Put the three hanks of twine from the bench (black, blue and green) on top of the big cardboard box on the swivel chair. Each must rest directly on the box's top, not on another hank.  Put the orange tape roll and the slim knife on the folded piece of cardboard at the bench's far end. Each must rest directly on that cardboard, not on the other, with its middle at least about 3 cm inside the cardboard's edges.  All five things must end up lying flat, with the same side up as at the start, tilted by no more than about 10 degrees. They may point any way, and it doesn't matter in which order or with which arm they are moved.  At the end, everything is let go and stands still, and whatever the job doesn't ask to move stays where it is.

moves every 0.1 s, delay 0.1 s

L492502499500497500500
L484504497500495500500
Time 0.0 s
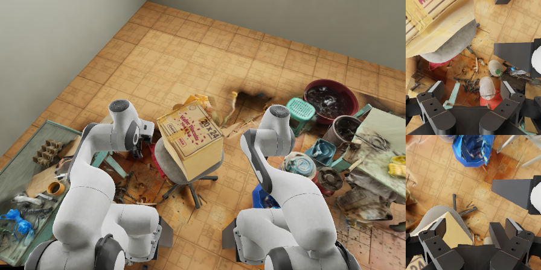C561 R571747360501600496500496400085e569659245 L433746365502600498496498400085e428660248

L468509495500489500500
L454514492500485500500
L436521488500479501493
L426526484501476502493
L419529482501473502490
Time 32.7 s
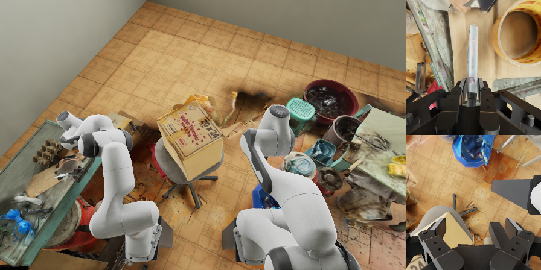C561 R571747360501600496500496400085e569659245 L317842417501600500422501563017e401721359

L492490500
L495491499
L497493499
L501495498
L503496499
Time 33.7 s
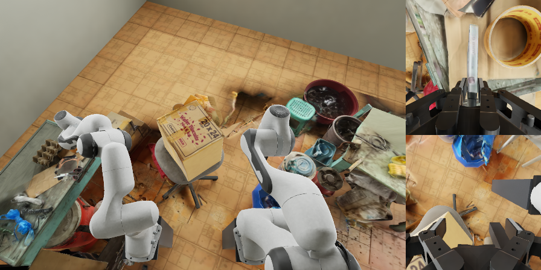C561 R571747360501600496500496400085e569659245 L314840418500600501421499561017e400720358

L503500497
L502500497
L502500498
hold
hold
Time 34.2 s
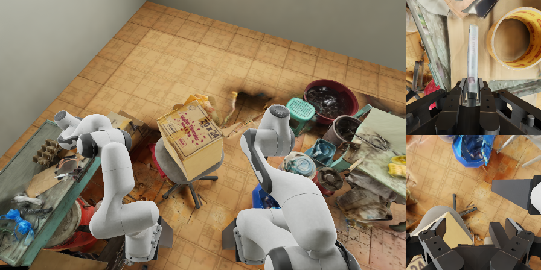C561 R571747360501600496500496400085e569659245 L315840417501600501421500561017e400719358

hold
hold
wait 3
L498506500
L498511500
L498515500
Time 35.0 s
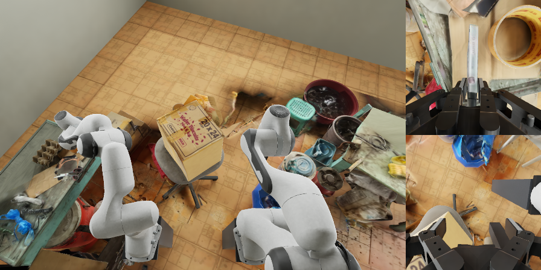C561 R571747360501600496500496400085e569659245 L315840417501600501421500561017e400719359

L497518501
L494518501
L492518501
L491516501
L491515502
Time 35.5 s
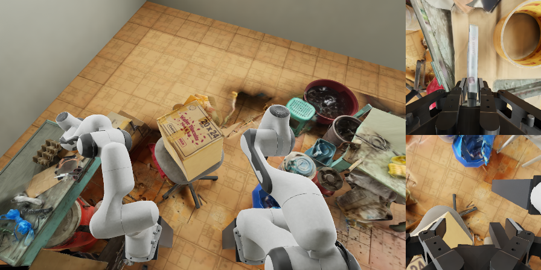C561 R571747360501600496500496400085e569659245 L317843416502600500421501561017e400720359

L491515503
L491515503
L490514503500500502528
L490513504500500502528
L490511504500500502528
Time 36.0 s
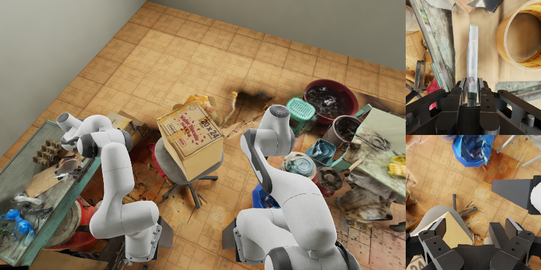C561 R571747360501600496500496400085e569659245 L317844416502600500421502561027e400721359

L490511505500500502518
L490511505500500502506
L491510505
L492507506
L495503506
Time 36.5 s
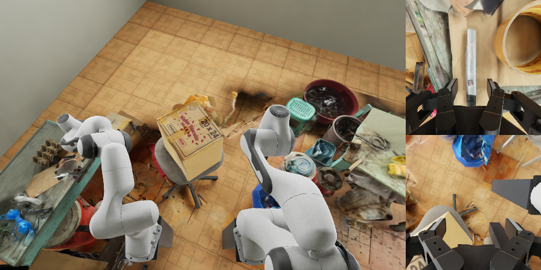C561 R571747360501600496500496400085e569659245 L315847415501600500421501561045e399723359

L498499506
L500497504
L501498501
L501498498
L501490497
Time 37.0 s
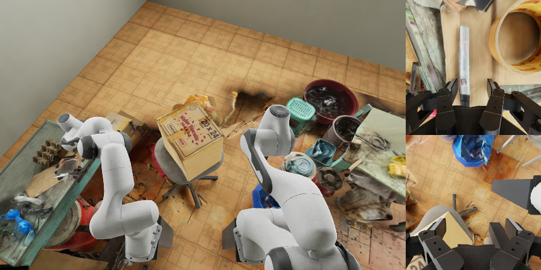C561 R571747360501600496500496400085e569659245 L314847418500600501421500561045e398725359

L501482497
L502465497
L504450497
L501436485500505498500
L498428470499509497500
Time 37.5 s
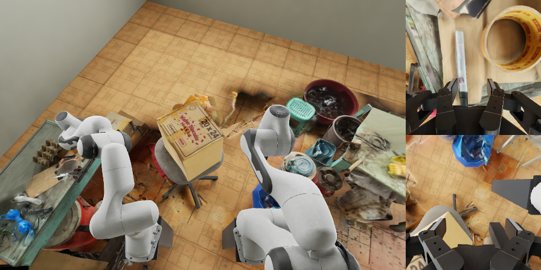C561 R571747360501600496500496400085e569659245 L311839419497600501421497562045e398721358

L490441444499517496500
L485457425499523495500
L481475413499527495505
L479485410500529495505
L478489413501530496506
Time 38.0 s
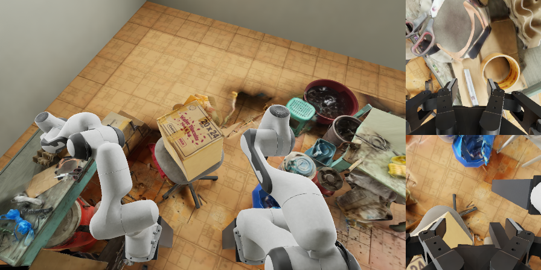C561 R571747360501600496500496400085e569659245 L298824396498600498440500580050e395707352

L479488418501531496500
L480487423502531496500
L481485426502531497500
L480485428503531497500
L480485428503531497500
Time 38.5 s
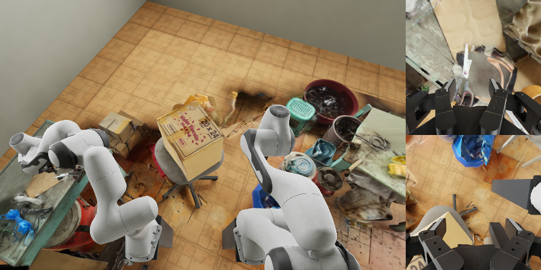C561 R571747360501600496500496400085e569659245 L282822363499600497474503597051e384701342

L479485429503532497505
L478486429503532497505
L477486430503531497506
L476486432503531498500
L474486434503531498500
